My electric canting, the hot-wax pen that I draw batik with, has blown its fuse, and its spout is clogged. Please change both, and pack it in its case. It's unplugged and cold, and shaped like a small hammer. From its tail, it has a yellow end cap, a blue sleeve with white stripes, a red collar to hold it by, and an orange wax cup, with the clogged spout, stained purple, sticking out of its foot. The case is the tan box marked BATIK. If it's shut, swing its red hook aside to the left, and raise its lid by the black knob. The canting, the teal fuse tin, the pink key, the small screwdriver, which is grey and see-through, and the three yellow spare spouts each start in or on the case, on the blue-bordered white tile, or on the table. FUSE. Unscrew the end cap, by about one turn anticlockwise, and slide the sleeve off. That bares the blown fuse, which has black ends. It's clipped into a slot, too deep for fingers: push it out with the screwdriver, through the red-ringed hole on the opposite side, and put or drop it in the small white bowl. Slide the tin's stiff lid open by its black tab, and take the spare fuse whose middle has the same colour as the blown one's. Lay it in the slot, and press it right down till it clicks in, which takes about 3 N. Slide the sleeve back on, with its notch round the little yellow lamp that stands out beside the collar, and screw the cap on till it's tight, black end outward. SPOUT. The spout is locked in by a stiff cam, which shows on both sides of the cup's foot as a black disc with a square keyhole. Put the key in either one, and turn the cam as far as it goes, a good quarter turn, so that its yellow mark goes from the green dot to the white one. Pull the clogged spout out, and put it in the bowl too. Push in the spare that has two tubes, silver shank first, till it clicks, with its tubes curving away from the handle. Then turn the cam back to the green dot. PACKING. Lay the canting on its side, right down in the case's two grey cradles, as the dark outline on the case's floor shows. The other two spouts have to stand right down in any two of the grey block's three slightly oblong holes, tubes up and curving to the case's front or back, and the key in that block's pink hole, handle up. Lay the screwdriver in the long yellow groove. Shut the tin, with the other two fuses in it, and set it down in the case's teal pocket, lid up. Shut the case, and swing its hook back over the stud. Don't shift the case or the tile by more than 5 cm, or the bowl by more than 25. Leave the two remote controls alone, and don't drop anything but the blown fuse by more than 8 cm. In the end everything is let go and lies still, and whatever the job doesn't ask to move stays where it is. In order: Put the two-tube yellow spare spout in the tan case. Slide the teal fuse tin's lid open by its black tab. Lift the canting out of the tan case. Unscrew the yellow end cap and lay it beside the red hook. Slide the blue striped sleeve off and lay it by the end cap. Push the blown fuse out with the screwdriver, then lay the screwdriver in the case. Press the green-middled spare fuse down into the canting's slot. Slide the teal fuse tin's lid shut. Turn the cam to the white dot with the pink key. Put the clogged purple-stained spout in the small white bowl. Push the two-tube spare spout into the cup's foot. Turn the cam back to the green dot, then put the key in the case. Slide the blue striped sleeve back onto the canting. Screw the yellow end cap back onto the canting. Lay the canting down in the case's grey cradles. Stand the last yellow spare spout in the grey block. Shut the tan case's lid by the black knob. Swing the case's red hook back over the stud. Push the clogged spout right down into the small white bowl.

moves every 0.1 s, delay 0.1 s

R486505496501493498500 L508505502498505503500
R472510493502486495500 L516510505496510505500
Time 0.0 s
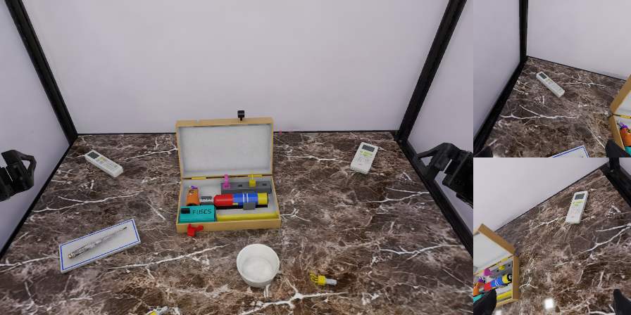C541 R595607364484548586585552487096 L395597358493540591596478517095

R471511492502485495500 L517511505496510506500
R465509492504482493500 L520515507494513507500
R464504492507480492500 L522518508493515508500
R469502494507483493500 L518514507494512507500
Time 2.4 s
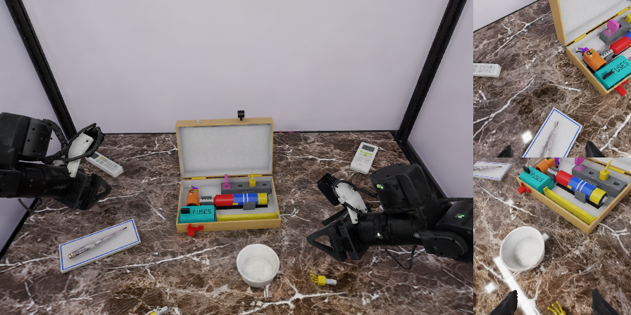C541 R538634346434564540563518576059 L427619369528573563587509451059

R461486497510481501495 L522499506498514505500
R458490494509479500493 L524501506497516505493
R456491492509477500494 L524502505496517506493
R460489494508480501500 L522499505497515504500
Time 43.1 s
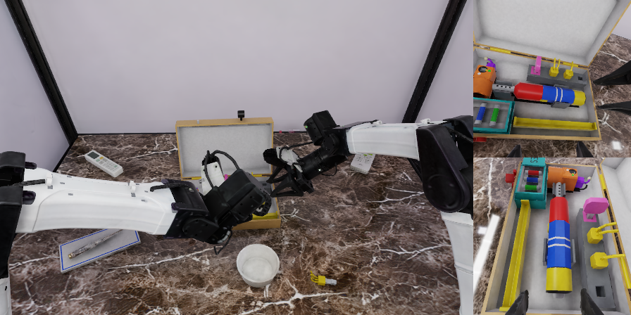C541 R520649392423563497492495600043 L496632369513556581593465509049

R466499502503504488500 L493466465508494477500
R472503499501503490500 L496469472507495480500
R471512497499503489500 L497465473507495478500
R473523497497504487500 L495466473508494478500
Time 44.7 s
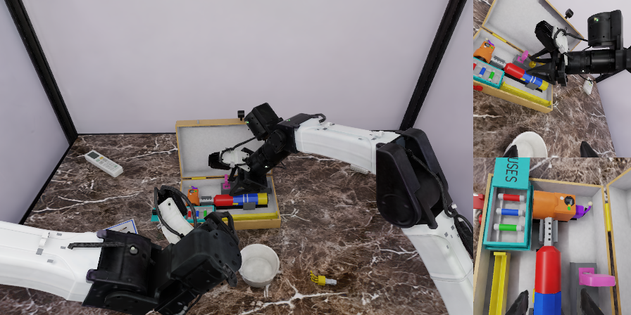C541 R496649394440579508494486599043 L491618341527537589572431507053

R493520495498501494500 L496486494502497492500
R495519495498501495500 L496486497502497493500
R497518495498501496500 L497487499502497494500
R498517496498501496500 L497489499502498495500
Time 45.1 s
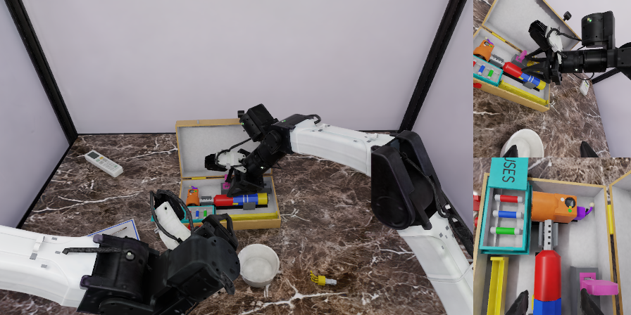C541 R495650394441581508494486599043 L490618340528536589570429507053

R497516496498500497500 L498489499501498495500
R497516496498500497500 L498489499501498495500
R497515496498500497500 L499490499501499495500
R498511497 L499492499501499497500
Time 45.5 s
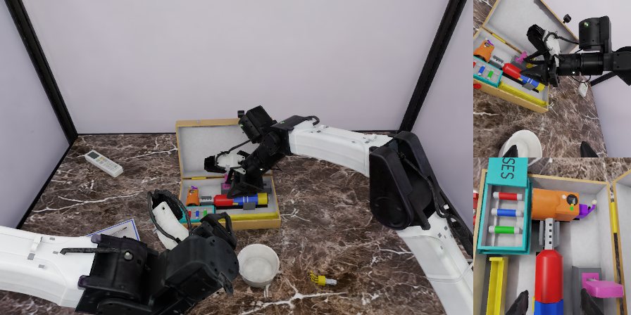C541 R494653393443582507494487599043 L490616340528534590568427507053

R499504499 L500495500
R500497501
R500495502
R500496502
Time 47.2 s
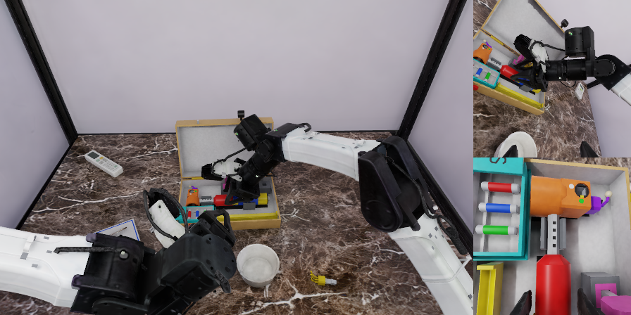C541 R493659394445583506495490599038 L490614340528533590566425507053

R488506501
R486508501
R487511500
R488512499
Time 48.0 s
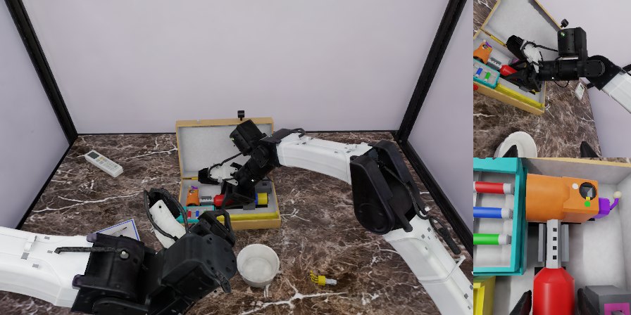C541 R491662394444583506495489599038 L490615340528533590566426507053

R493502500
R493502500
R494502499
R496502499
R498501499
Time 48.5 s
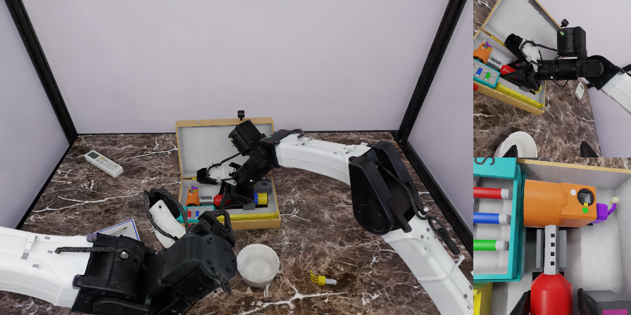C541 R489662394443582507495488599038 L490615340528533590566426507053

hold
hold
hold
hold
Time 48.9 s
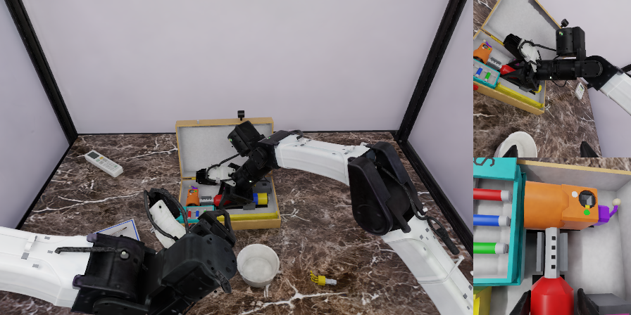C541 R489663394443582506494488599038 L490615340528533590566426507053

hold
R500500499500500500480
R500500500500500500480
R500500500500501500487
R501500500500500500487
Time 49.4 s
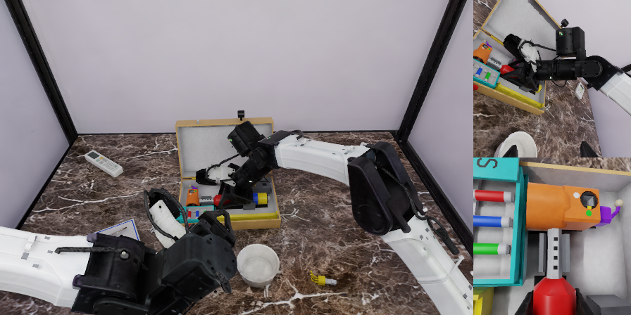C541 R489662394443582506494489599031 L490615340528533590566426507053

R501500500500500500487
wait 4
R500495501 L499500501
R500490501 L499500503499499499500
R500483501 L498500503
R500475502 L499499502
R500469502500502500490 L498500502
R500466501499503500490 L498499503498500499500
R502470499496510502490 L497499503
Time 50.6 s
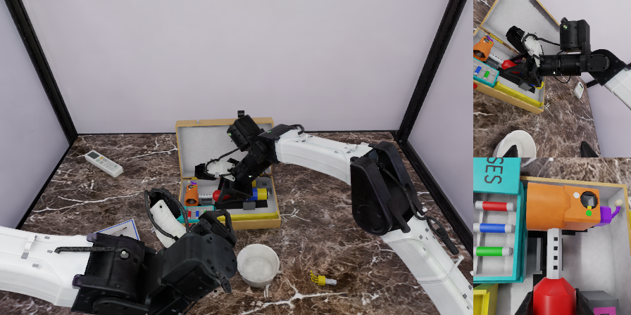C541 R488657395442582506495489599031 L490615340529534590566425507053

R503473498492517502490 L497499504
R504475497489523503490 L496498504
R503465498490526505490 L495497504498499499500
R502457497491528507490 L495497504
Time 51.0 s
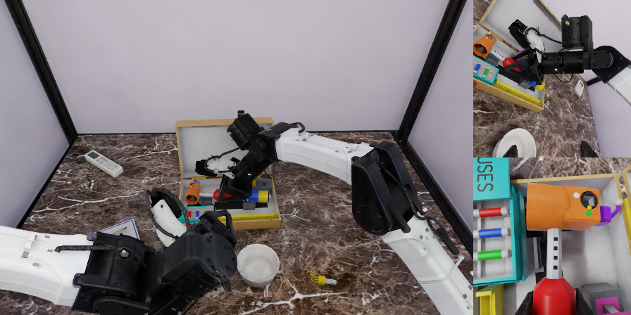C541 R489657395444582508511498599031 L491615340529535589566425508053

R502456494489529507490 L495496504
R500455498492529508490 L495496504
R499452502494529508490 L496495503499499499500
R500453503494529508490 L497495502
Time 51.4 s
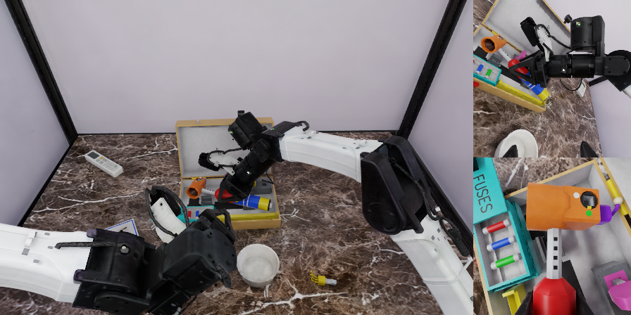C541 R490654391444583510536514592031 L490615341528537589566426510053

R501452503495530508490 L499495502498500498500
R501453502495530509490 L499498501
R502454500495530508490 L500498501
R502454500495530509490 L500498501
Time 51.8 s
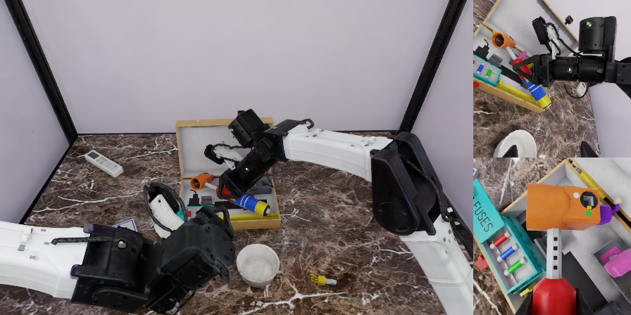C541 R491649389446583515558524578031 L489615341529538588565425511053

R503454500495530509490 L500498501499500498500
R504456499495530509490 L500498502
R505457499495530508490 L500498502
R505458498495530508490 L500499502499500499500
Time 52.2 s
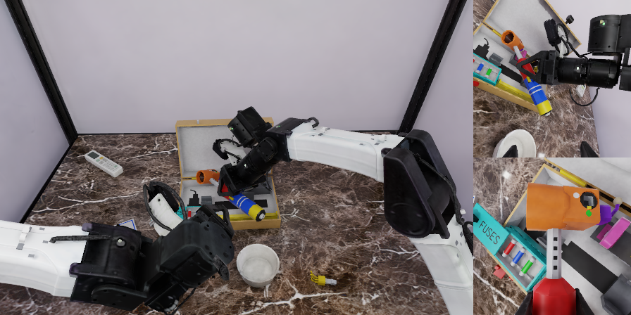C541 R492645387448583521575533557031 L489614342529538588564424512053

R506459497495530508490
R509462496494530508490 L501500501498500499500
R515466496493532506490 L501501501
R520470498492534504490
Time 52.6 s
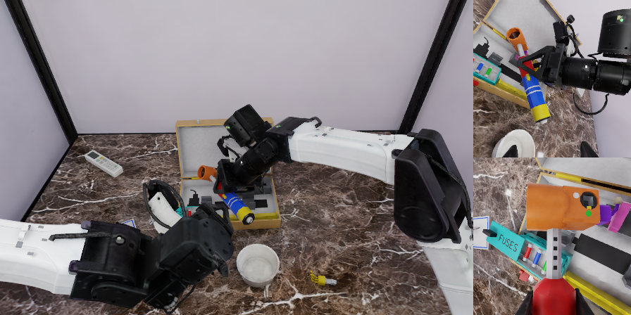C541 R489640383445580524582545537031 L489614342529539587564424513053

R524474498492535502490 L501501502499500499500
R528479498491536501490 L500502502
R530483496490536500490 L500502502498500499500
R525480495491534503490 L501502501
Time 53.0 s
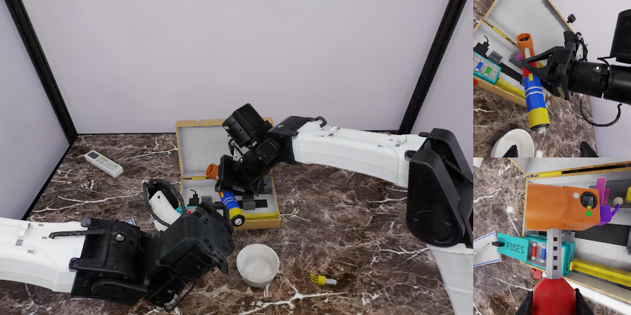C541 R493639381453583528588548506031 L489614343529540587563424513053

R520475493492532504490 L501502501
R516473490493530505490
R514472491495527505490 L501501501499501500500
R514475493496524504490
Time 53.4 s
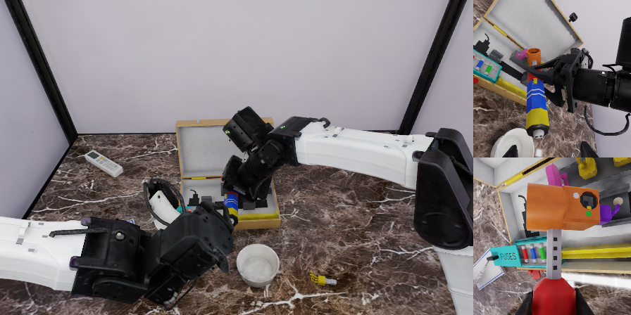C541 R496638378458586530584549477031 L489615343530541586563424514053

R515477494497522503490 L501500501
R515478495497521502490 L501500501499500499500
R515478494497521502490
R514477495499516502490
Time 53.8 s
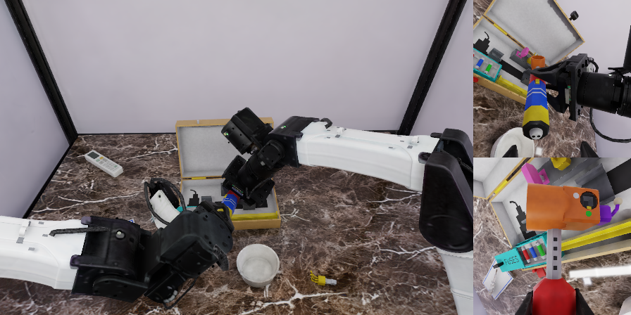C541 R497638376462587531577548459031 L490615343530541586562423515053

R512476498502511501490
R510475500504507501490
R510476502505505500490
R509477502505504500490
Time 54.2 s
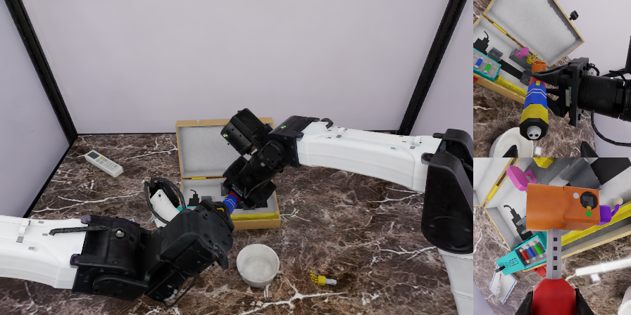C541 R498637375463588531574548452031 L490615343531541586562423515053

R509478502506503499490
R508479502506503500490
R505484501504502500490
R503494501
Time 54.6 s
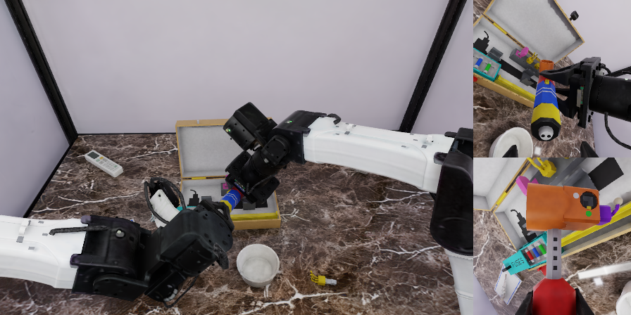C541 R500630375463586536572551452031 L490615343530541586562423515053

R501504500
R500508500
R499507501
R498507501
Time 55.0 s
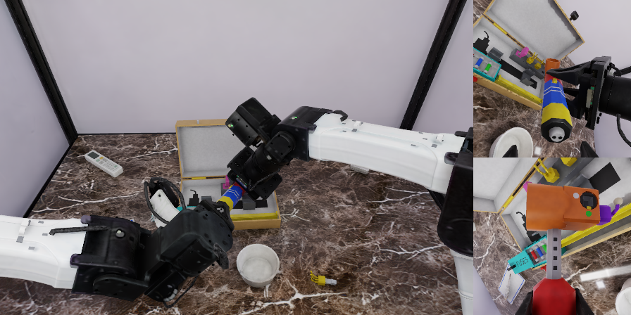C541 R500630375464586537572551452031 L490615343530542586562423515053

R498507501
R498506500
R498506501
R498506501
R498506501
R498503500
hold
R499497500
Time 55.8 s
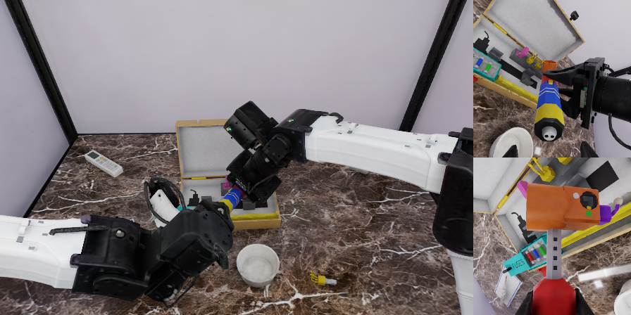C541 R500632375465587536573549452031 L490615343530542586562423515053

R499497500
R499497500
R499497500
R499497500
R499497500
R499497500 L502503504502503507500
R499497500 L504505507503506513500
R499497500 L505508512503506513500
R499497500 L508510513503506511500
R499498500 L509510511502505508500
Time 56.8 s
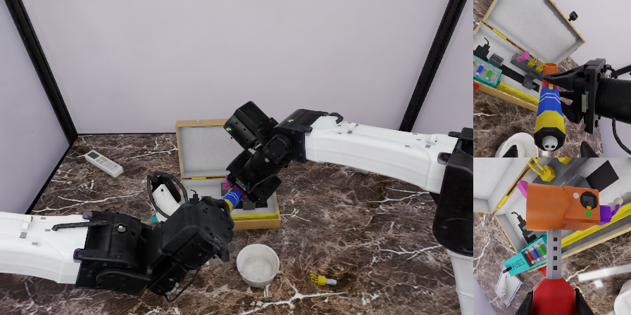C541 R500632375465587536573549452031 L489616347529543586569428513053

R499498501 L510509509502504505500
R499498501 L509507507501504503500
R499498501 L509506508501503502500
R499498501 L509506508501503501500
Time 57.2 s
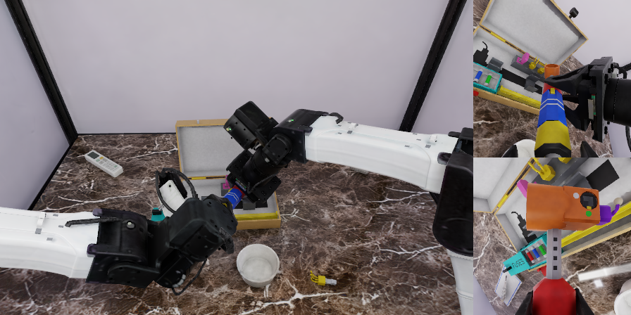C541 R500632375465587535573549452031 L491617349529543586571431511053

R500498501 L509507508
R500498501 L508506505
R500498501 L507504503
R500498501 L506504500
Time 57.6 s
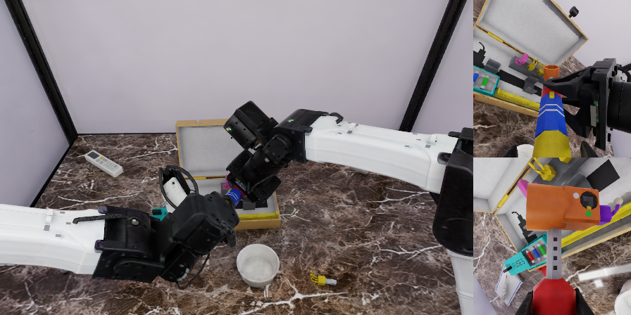C541 R500632375465587536572549452031 L491618351529543585571431510053

L505504500
L505504500
L504505500
L504505500
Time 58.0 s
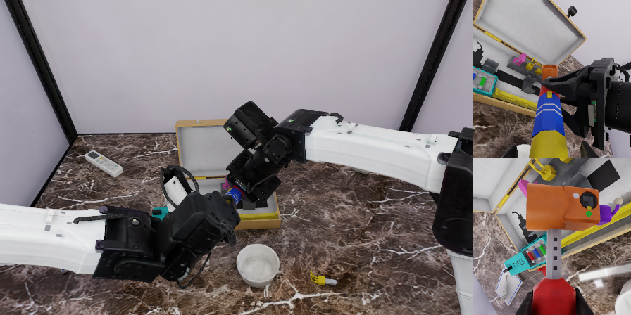C541 R500632375465586536572549452031 L492618351530543585571431510053

L502504500
L500503499
L499503499
L498503499
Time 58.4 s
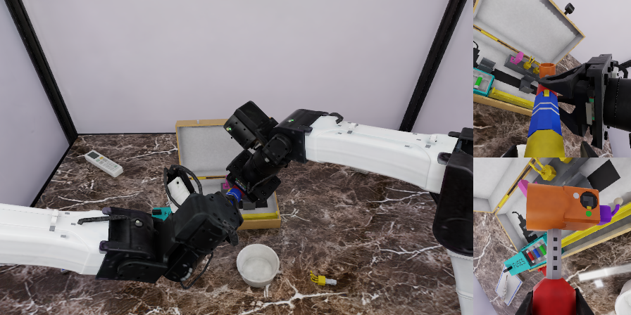C541 R500632375465586536572549452031 L493618352531542585571430508053

L498503499
L498503499
L498503499
L499502499
hold
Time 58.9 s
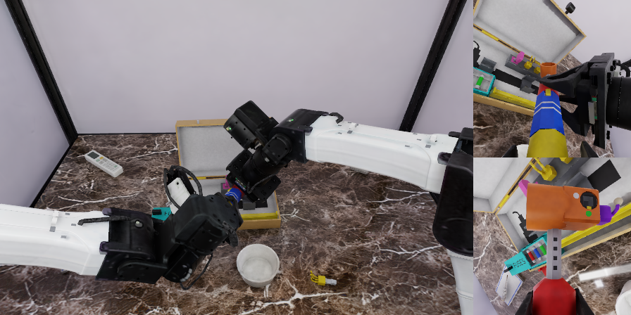C541 R500632375465586536572550452031 L493619351531542585572431509053

hold
L500500500500499500468
L500500500500499500468
L500500500500500500480
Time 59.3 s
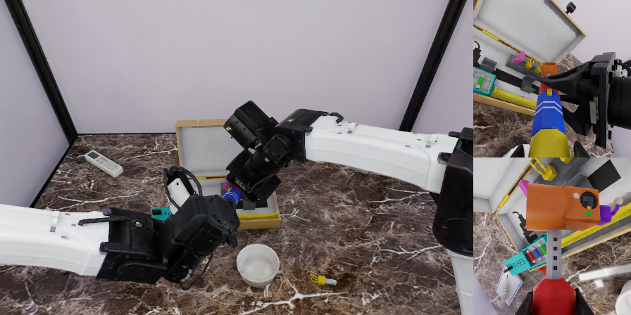C541 R500632375465586536572550452031 L493619351531542585572431509030

L500500500500499500493
L500500500500499500493
L500500500500499500493
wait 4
R500500499500500500526
R500500499500500500526
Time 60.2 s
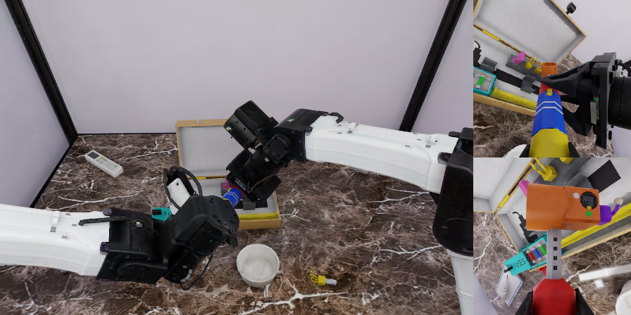C541 R500632375465586536572550452035 L493619352530543585572431509029

R500500499500500500521
R502502498 L501491501501500497490
R502503498 L502486501502500495490
R502504497 L503486501502500495490
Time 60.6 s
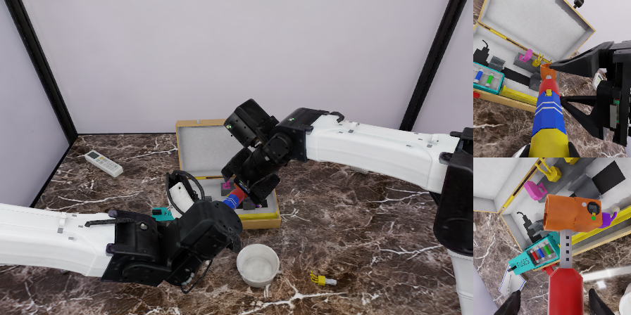C541 R499631376463585537572551452056 L492623351528545585576435510029

R502504498 L503486501508509513490
R502504498 L503487501514518531490
R502504498 L502487501519526548490
R502504498 L502488501522530557490
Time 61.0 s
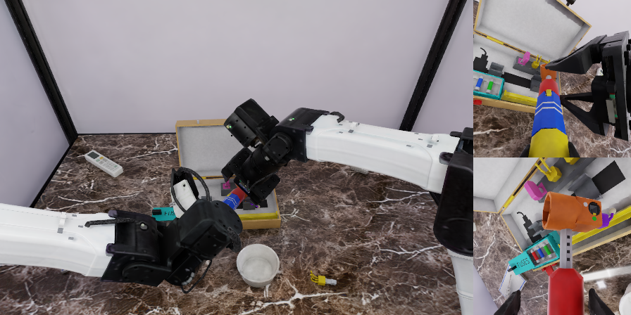C541 R499631376463585537572551452056 L492622351528545585587452497029

R502504498498499499500 L501488501523533562490
R502503498 L501488501524534564490
R502503498 L501489501525534566490
R502503499 L502489500525535566490
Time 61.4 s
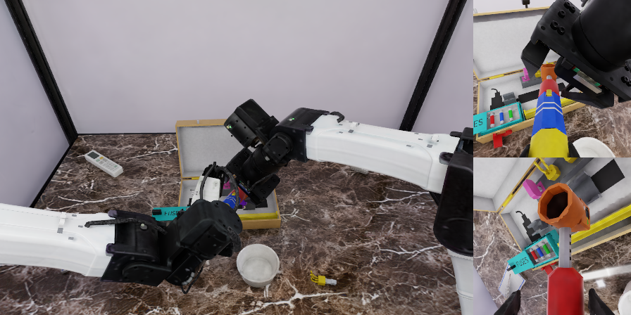C541 R500631375463586536572550452056 L493622352528545585592511464029

R501502500 L502489500525535566490
R501502500499499500500 L501489501525534566490
L501489501525534566490
L501489501525534566490
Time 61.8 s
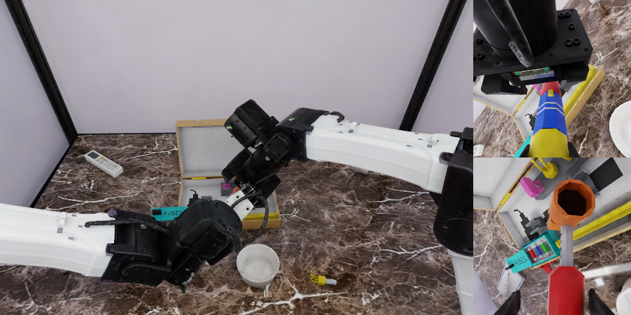C541 R499631375463586535572550452056 L493622351528545585551568447029

L501489501525534566490
R500501500499499500500 L501489501525534566490
L501489501525534566490
L501489501525534566490
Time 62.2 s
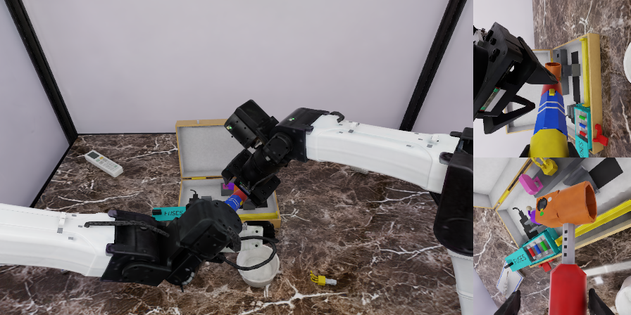C541 R499631374463587533572550452056 L494622351528545585483589459029

L501489501518525548490
R500500502 L501489501512516529490
R500500502 L501489501507509514490
R500500502 L501489500505505506490
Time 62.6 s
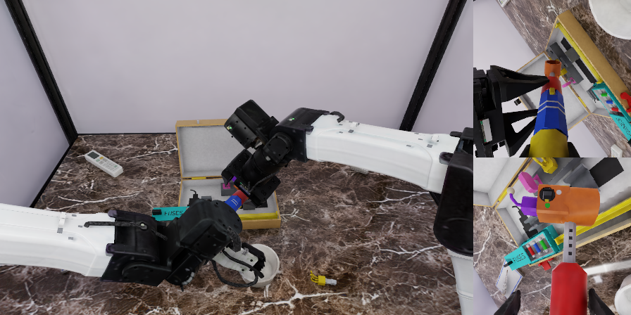C541 R499631374463587533573550452056 L494622351528544585442579478029

L501489500503503502490
L501489500502502500490
L501490501
L502492501
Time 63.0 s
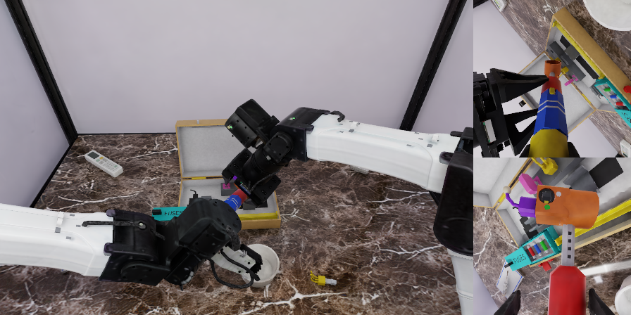C541 R499631374462586533572550452056 L494621351529544585439577481029

L502495500
L502497500
hold
hold
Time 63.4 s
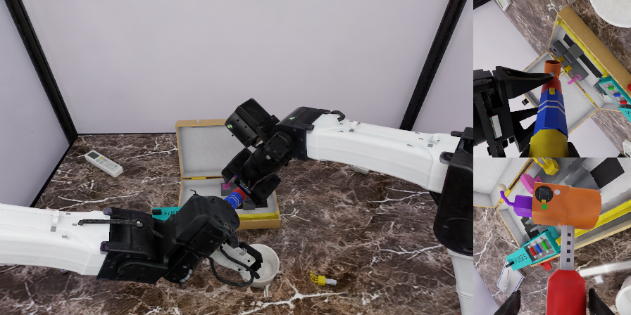C541 R499631374462586533572550452056 L494619351529543585439577482029

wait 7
R502504501499501503500
R504507503497503505500
R505511502496504507500
R505509501496506508500
R501502500498505508500
R497492499500503508500
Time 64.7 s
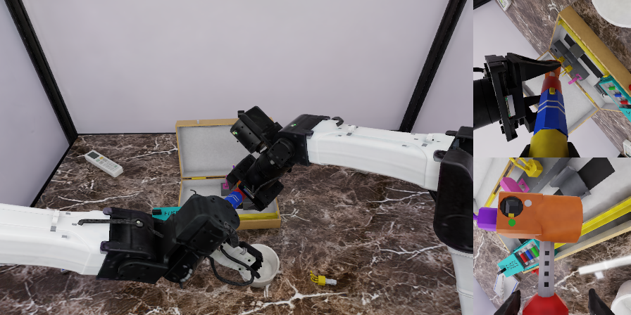C541 R502638375462588530570548447056 L494619351529543585439577482029

R496485500502502507500
R498485500502502506462
R500486499502502505462
R501487499502502505475
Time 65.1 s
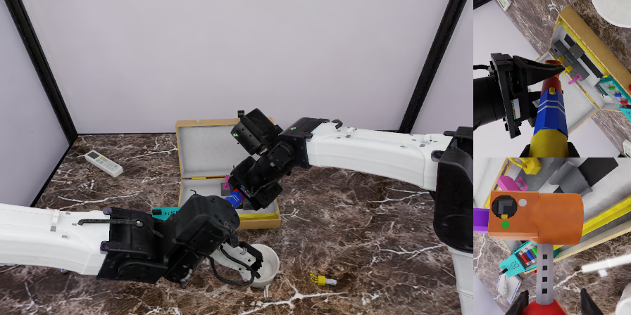C541 R501637376459586531568551447030 L494619351530543585440578482029

R502489497501501503489
R501491498501501502489 L498502501
R499493498500500502489 L497504501
R498494497501499501490 L496506501
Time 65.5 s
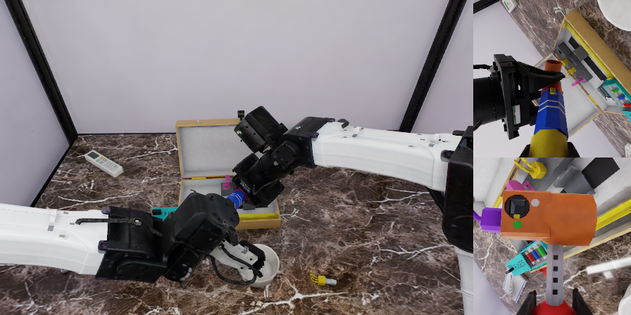C541 R501635376459585533566553447030 L495618351532542585442579482029

R496493497503498500490 L496507501
R496491498505498500490 L496507501
R497490501506498500490 L496507501
R497491501505498500490 L496507501500499503490
R496492500505497500490 L496508500500499504490
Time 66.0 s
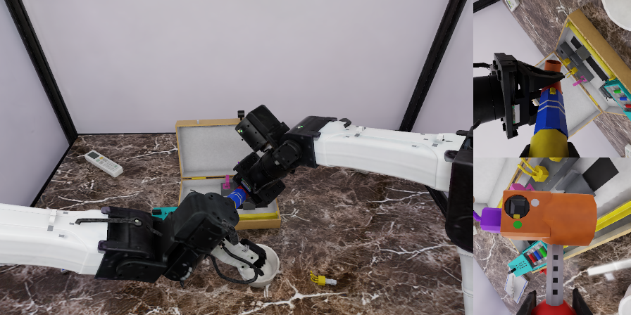C541 R502634376459584535566554447030 L495617351532541585443580483029

R496493499504497500490 L496508500500499504490
R496493499504497500490 L496508500500500504490
R496494499504497499490 L496509500500500504490
R496494498504497499490 L497509500499500504490
